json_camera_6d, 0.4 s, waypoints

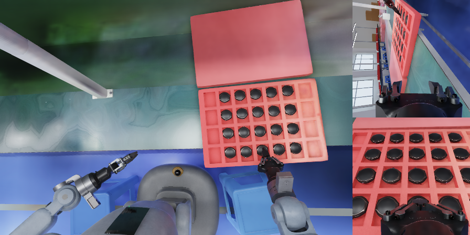R 356 130 921, 5 -54 84, 99 -9 -12, 0. L -169 153 926, 81 -51 29, -14 32 94, 57. Camera 1008, -13 -13 -98
{"right": {"position": [0.356, 0.130, 0.921], "rotation": [-0.137, -0.837, -0.530, 0.989, -0.089, -0.115], "gripper": 0.000}, "left": {"position": [-0.169, 0.153, 0.926], "rotation": [0.571, 0.800, -0.184, -0.141, 0.317, 0.938], "gripper": 0.057}}

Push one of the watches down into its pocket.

{"right": {"position": [0.356, 0.131, 0.916], "rotation": [-0.141, -0.838, -0.527, 0.989, -0.093, -0.116], "gripper": 0.040}, "left": {"position": [-0.169, 0.153, 0.926], "rotation": [0.570, 0.801, -0.184, -0.140, 0.315, 0.939], "gripper": 0.057}}
